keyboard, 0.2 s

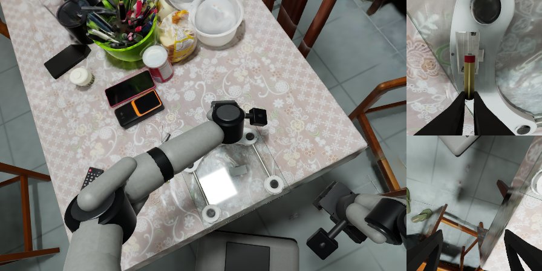R 228 676 24, 0 100 -1, -70 0 72, 66. L -24 752 260, -7 100 1, 2 1 -100, 9. Camera 809, -10 95 31, 99 11 0

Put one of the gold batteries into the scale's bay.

L> d1 f2 w1 x6
